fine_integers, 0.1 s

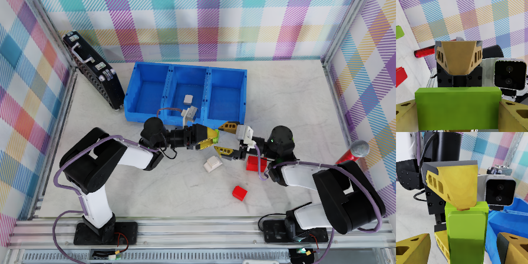R 245 -66 194, 26 97 0, 94 -25 25, 59. L 250 -48 194, -2 -100 7, -25 7 97, 63. Camera -165 -12 950, 50 1 -87, -1 -100 -2
24510,-6641,19360,-12942,-12899,-15774,5899,24971,-4802,19351,14935,-2037,1887,6252

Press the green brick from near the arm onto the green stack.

24847,-6446,19365,-12983,-12881,-15868,5932,24972,-4801,19352,14934,-2037,1887,2162
